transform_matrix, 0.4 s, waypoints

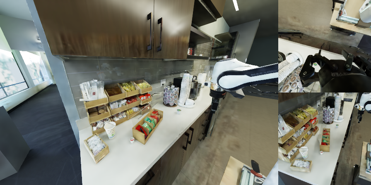R 299 -221 223, 2 -19 -98, -26 95 -19, 88. Camera 150 506 545, 80 -51 -31, -55 -84 -4
matrix: -0.965 -0.261 0.020 0.299 -0.260 0.946 -0.194 -0.221 0.032 -0.192 -0.981 0.223; gripper: 0.088

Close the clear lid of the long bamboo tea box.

matrix: -0.958 -0.278 0.069 0.390 -0.285 0.951 -0.117 -0.133 -0.033 -0.132 -0.991 0.255; gripper: 0.080
